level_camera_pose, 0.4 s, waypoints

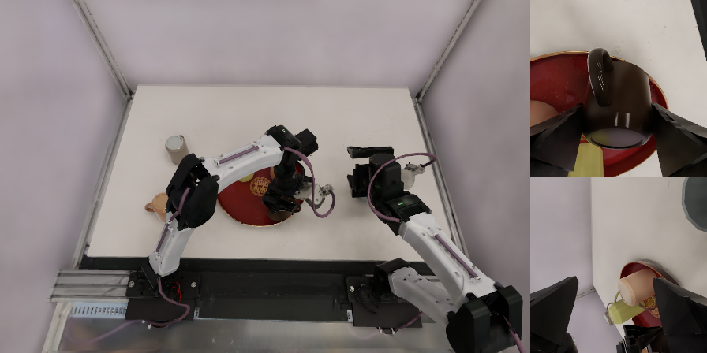R 246 757 484, 5 51 86, 12 85 -52, 87. L 47 849 408, 19 93 -30, -54 -16 -83, 73. Camera 939, 0 86 50, 100 0 0
R561689371505551586512585448087 L512712352519593470446484417073

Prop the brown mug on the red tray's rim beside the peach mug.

R561689371505551586513585448087 L511716352520592468447482417049
